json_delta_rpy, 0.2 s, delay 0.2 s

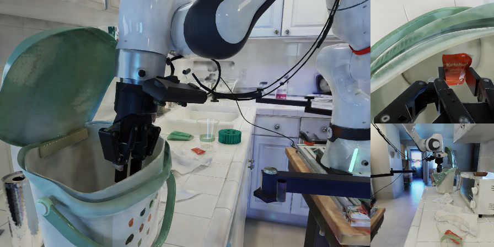R 584 445 160, 11 13 -98, 42 89 17, 34. Camera 435 889 374, 10 -96 -25, -99 -10 0

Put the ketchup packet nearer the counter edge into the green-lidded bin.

{"arm": {"position": {"x": 3.0, "y": 3.0, "z": -19.5}, "grip": 0.00}}
